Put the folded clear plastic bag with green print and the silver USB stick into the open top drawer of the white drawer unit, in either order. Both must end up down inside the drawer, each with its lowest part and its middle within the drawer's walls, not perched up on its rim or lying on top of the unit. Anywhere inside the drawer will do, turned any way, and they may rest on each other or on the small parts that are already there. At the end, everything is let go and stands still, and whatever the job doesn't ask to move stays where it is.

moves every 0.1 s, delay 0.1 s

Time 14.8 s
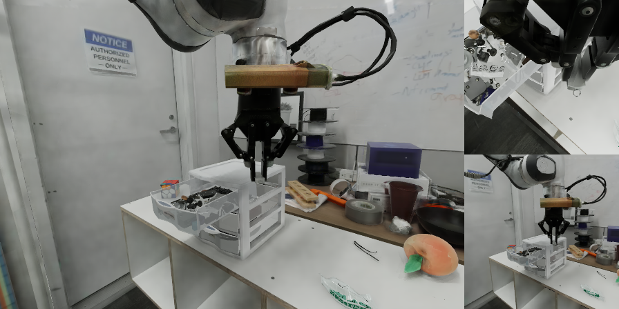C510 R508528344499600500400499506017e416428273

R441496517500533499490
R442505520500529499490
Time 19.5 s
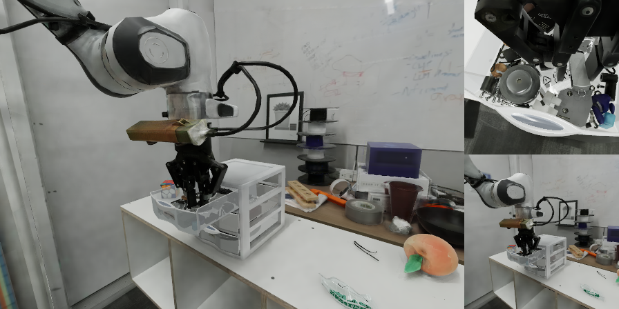C510 R481548352500600500411500545028e409426274

R503499500
R502499500
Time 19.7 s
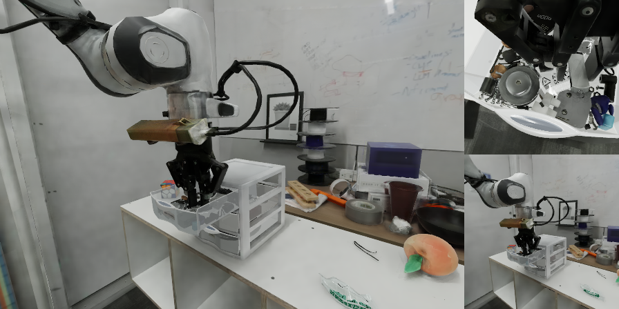C510 R482547352501600500411500545028e409426274

hold
hold
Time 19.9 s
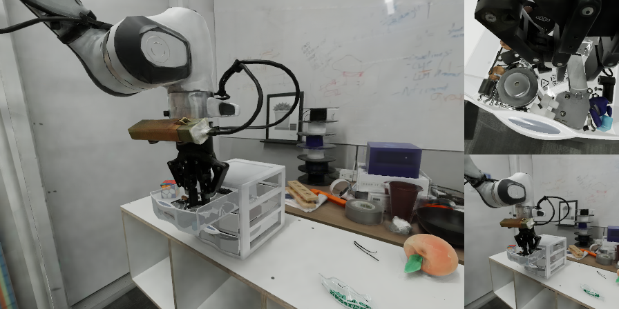C510 R482547352501600500411500546028e410426274

hold
hold
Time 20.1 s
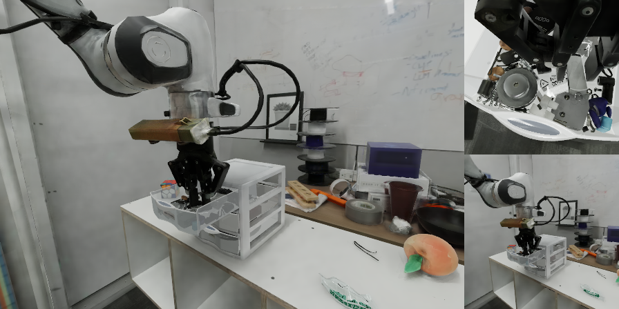C510 R482547352501600500411500545028e410426275

hold
R499489499
R499479499
R500463498500499501535
R500450496500499500535
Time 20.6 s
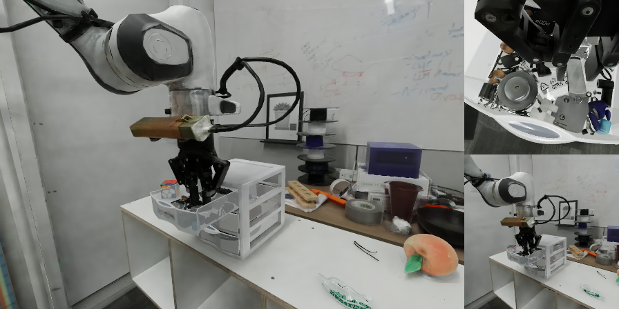C510 R483545353500600500411500545030e409426274

R514445485500494500532
R528445474500488500522
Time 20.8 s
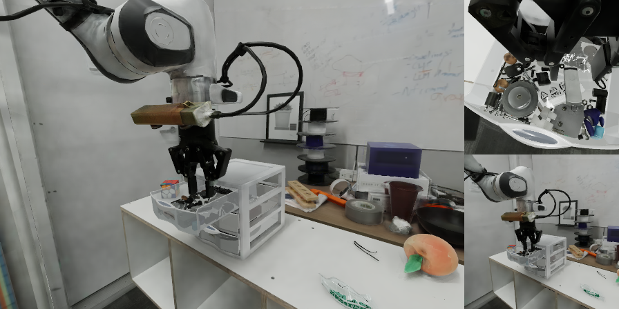C510 R484537354500600501411499545050e409425272

R548461462499479499512
R561477455498472499500
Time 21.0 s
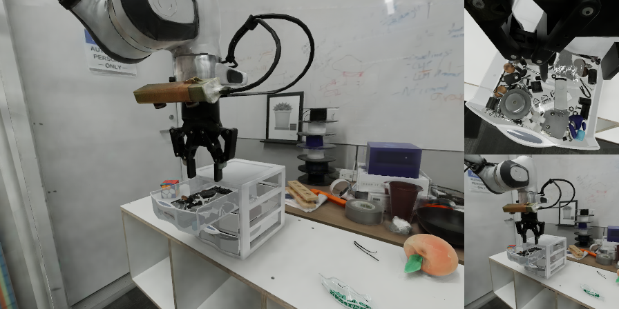C510 R487531351500600502408499539061e408424270

R565496456498466499500
R565508462498463499500
